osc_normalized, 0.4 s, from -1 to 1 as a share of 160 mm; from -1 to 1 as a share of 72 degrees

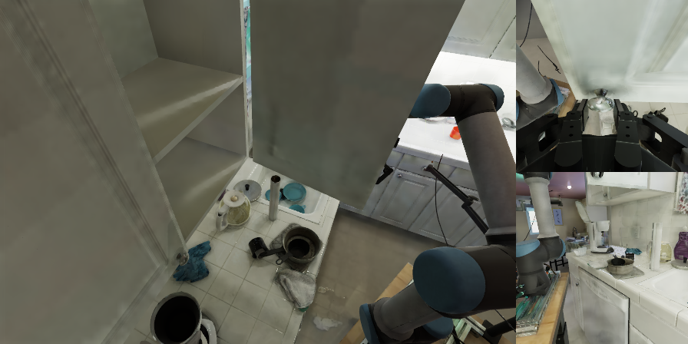R 357 32 520, -21 64 -74, 95 32 1, 30. Camera 156 572 1096, 54 -44 -72, -63 -77 0

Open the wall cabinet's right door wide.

[0.018, -0.029, 0.000, -0.004, 0.003, 0.013, 1.00]
